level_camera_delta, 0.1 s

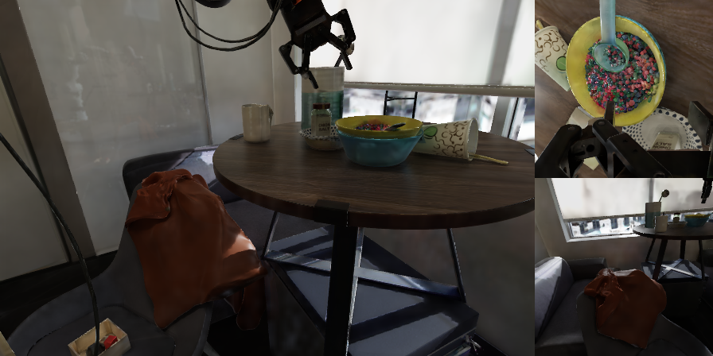R 128 29 615, 44 90 1, -90 44 -3, 70. Camera 209, -2 36 93, 100 5 0

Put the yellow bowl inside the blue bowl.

R493498499501499501501
